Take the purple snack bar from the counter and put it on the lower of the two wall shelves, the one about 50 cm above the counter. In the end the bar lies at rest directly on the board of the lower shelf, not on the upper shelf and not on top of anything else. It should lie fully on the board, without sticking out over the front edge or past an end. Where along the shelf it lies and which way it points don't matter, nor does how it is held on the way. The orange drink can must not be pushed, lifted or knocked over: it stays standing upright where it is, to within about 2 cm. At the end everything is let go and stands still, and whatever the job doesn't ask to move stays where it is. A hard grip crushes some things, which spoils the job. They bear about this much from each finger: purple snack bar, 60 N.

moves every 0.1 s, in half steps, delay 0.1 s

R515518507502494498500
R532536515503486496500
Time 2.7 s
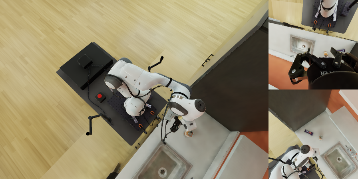C570 R575747270485597482547523585087e482683342

R550556525505476495500
R561570531509468494500
R561570531509468494500
R563570531512462492500
R565570530512458492500
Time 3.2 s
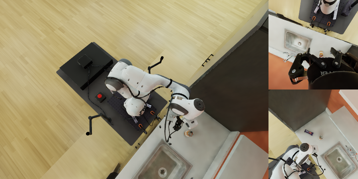C570 R583757274490598483534519592087e483682339

R552554525510466492500
R552556525512464492500
R556558526514460491500
R561564529515452489500
R563570529517450489500
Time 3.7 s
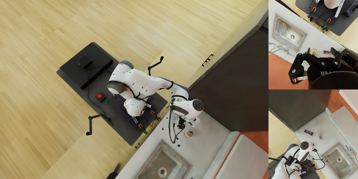C570 R594769280499599488509512599087e486678332

R563570531517450489500
R561568529517450489500
R561566529517448489500
R561564529517448489500
R560564527515448489500
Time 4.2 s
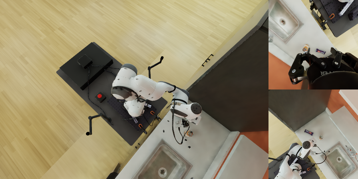C570 R603780285507600497481505598087e492675325

R560564527515448489500
R560564527515450489500
R562564525515450489500
R562564525515450489500
R565564522515448489500
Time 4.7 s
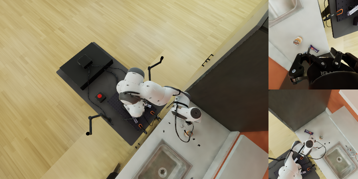C570 R612792291512599509451499587087e504673316

R571562521513448488500
R574562519513448488500
R578566518511450488500
R580568519511450488500
R582572517511450488500
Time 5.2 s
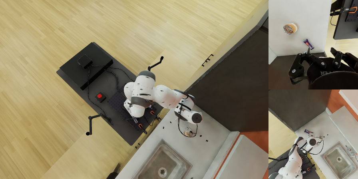C570 R621803297514597522426495567087e520672311

R584576517511450488500
R568558508506464491500
R567560510506464493500
R570560517508464491500
R565550520508468491500
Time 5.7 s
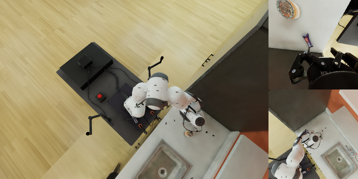C570 R632816301512594531410497543087e541677311

R568558524509468494500
R570564525509468494500
R574566528511468494500
R560552518511476494500
R556548514509484496500
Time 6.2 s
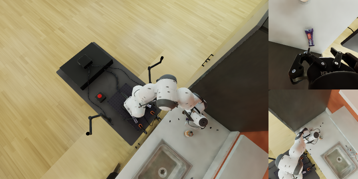C570 R640826305509593536404499527087e554683311

R551540511507490497500
R549532512507492497500
R545528511507494497500
R541524510507496497500
R535520507507498497500
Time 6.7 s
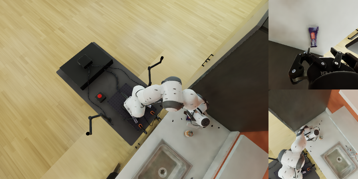C570 R646833308507593537402499522087e563689311

R531516506507498497500
R530514504505498495500
R530512504505498495500
R530512504505500497500
R528510504
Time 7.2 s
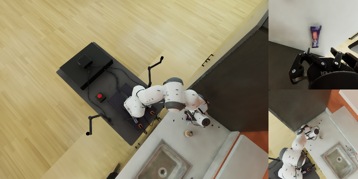C570 R649837309507592538402499521087e567692311

R524506501
R520502500
R518500500
R516498499
R515498499
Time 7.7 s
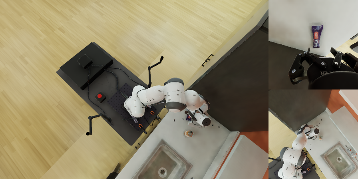C570 R650838310507592539402499521087e568693310

R508500500
R504500501
hold
hold
hold
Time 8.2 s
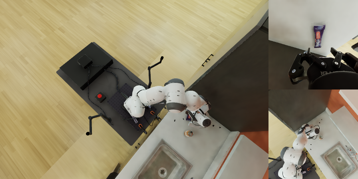C570 R652838309508592539402500521087e569694310

hold
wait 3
R500518498
R502538498
R503552496
R505560497
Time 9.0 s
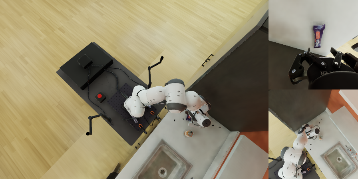C570 R651840310507591541402499521087e570695309

R507556493
R512548492
R512534492495502497500
R512528492495502497491
R509524494495502495491
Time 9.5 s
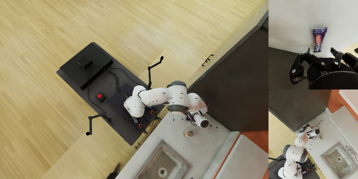C570 R651847310506591542402498520086e574699308

R509524494495502497493
R508526491495502497500
R508526491495502497492
R508524491495502497492
R506518491495502497491
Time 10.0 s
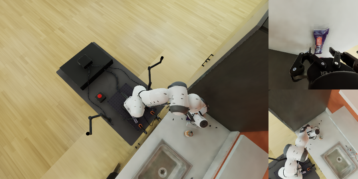C570 R652850310507591542402498521074e576701308

R506512491
R506508493495502497460
R507506493496502497460
R506506493496500497460
R503506495496500497460
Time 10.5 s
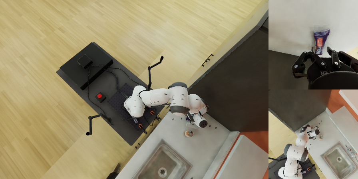C570 R652852310508591541402499521057e577702307

R503506495496500499460
R500504498498500500460
R498504500498500500468
R496504499500500502469
R496504499500500502469
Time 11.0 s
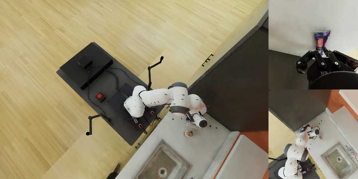C570 R653852309509591540402500521031e577702307

R496504499500500502469
R496504499
R496504499
R496504499
R496504499
R496504499
R496504499
R498504500
R498502500
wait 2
R498502500
hold
R496478499
R496454497
R494408489500502500490
R494364480500504500490
R489324475502516498490
R483348484504516499490
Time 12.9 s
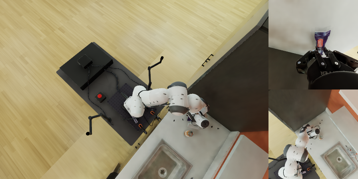C570 R654846306509592538403500523031e574699307

R474344487504524501490
R467348483504534501490
R466340479504544501490
R466334477504548501490
R464334478504550501490
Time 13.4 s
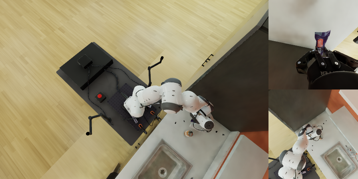C570 R655822300518592535409501542031e560687308

R462342484504552499490
R462352488504552499490
R464362488504552499490
R466368487502554498490
R470372486503554496490
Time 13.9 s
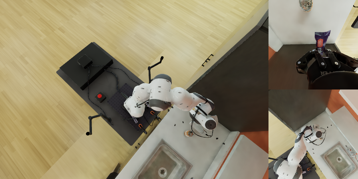C570 R654796293529592528430501571031e540677310

R471376484503554496490
R471380484503554496490
R471382482501556496490
R471384480501556496490
R472384478501556494490
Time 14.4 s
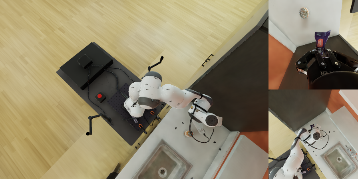C570 R653778288536592518455501589031e527673311

R471386480501554494490
R470388477501554496490
R470388477501554496490
R470388479502554498490
R470386479502554498490
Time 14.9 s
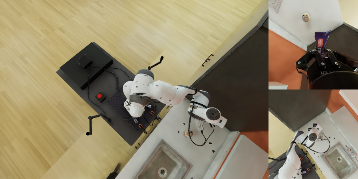C570 R652758282543590502491502600031e515672315

R472382476502554500490
R473378472502556500490
R475378470502556500490
R479374465502556500490
R482374459502556502490
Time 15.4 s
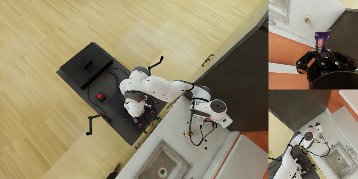C570 R650739277543590488525501597031e509672319

R488370449502556502490
R494368438502556502490
R513374419502554502490
R528382406502552502490
R543410403502540502490
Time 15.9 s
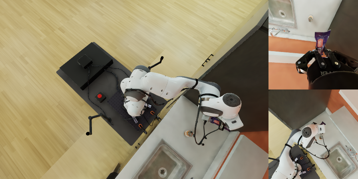C570 R650717264537589474556500583031e513672319

R550436406504528503490
R553454411504518503490
R537466438503512505490
R537474440501508504490
R539478441502506502490
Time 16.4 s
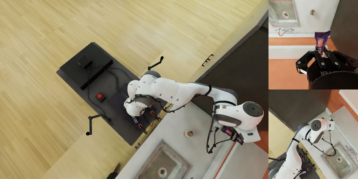C570 R658711249534589471565499576031e526673312

R543480431
R532482445
R534488442
R539490439
R545492432
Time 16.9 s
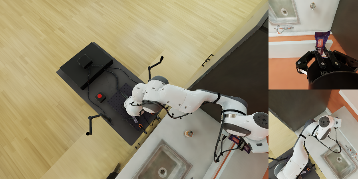C570 R667712237534589471568498574031e537676304

R534490446499496504490
R536492442499496504490
R539490439499496504490
R545490432
R536486446
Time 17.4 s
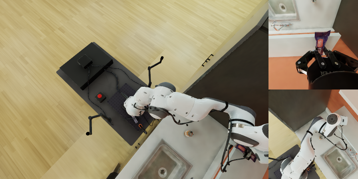C570 R675715226534590471568498574031e546681297

R538492443
R540492443
R535490448
R532498455
R523502466
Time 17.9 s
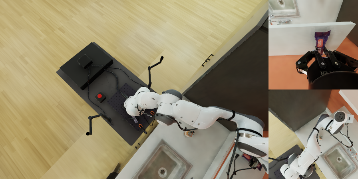C570 R683720214533590471568498574031e557690289

R517502475
R509494486
R504490493
R498488498
R496492501497496504490
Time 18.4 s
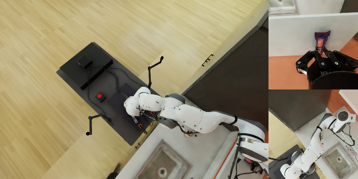C570 R686724211533590472568498573031e562695286

R496498501497496504490
R496498499497496504490
R496504499497496504490
R496510499
R496510499
R496510501
R496510501
R496510501
R496510501
R496510501
R495508503
R495508503
R493508503
R493508503497496504526
R493508503497496504526
R493508503497496504526
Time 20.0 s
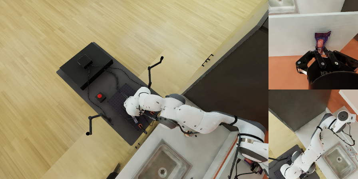C570 R686725210533590471568498574038e562695286

R493506503497496504519
R493496503498496502509
R493492505
R491492504
R491492504
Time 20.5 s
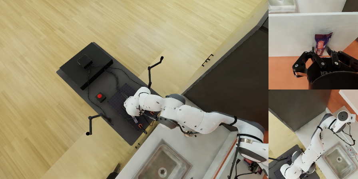C570 R686727210533590471566500575057e562695286

R493492505
R494492507
R499492506
R501494506
R496472509500500500530
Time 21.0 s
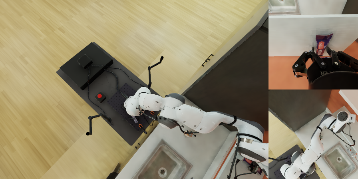C570 R685726210532590471566500575057e561694286

R489450514500502500530
R467426530502502500528
R448408546502502500518
R437418556502502500509
R435442560
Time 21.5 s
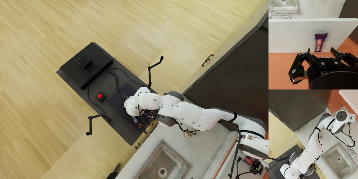C570 R680714214534589469566501575087e556689290

R439470559
R446488552506502501500
R463498541506502501500
R473500533506502499500
R480500529506502499500
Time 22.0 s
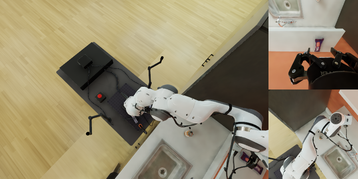C570 R671708222532590469565503576087e547682296

R487498524507504497500
R489496522505504497500
R492496521505504497500
R492494521505504495500
R494494521505502495500
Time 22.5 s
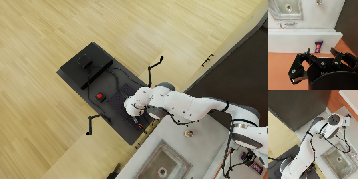C570 R668708225531590470565503576087e544680298

R496494518505502495500
R501496513503502495500
R507496507503502495500
R511498506503502495500
R511498504503504495500
